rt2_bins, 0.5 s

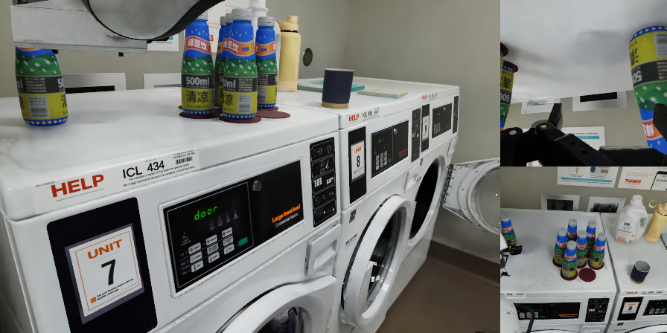R 764 175 129, 72 -39 -57, 48 88 0, 85. Camera 202 432 145, 61 -72 -33, -75 -66 5

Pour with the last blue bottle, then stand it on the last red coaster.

0 141 154 128 127 127 141 0
